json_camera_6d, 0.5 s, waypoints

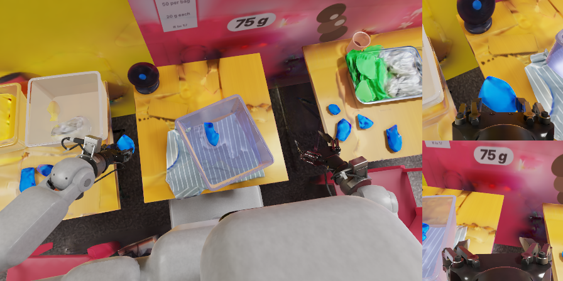R 329 -12 894, -31 -59 75, 92 -38 8, 88. L -314 24 960, 15 -23 96, 96 25 -9, 55. Camera 1129, 0 -23 -97
{"right": {"position": [0.329, -0.012, 0.894], "rotation": [-0.233, -0.714, -0.661, 0.923, -0.377, 0.081], "gripper": 0.088}, "left": {"position": [-0.314, 0.024, 0.960], "rotation": [0.220, -0.940, -0.259, 0.964, 0.250, -0.088], "gripper": 0.055}}

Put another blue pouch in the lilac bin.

{"right": {"position": [0.329, -0.012, 0.894], "rotation": [-0.233, -0.714, -0.661, 0.923, -0.377, 0.081], "gripper": 0.088}, "left": {"position": [-0.111, -0.010, 0.924], "rotation": [0.534, -0.822, -0.199, 0.789, 0.569, -0.231], "gripper": 0.039}}
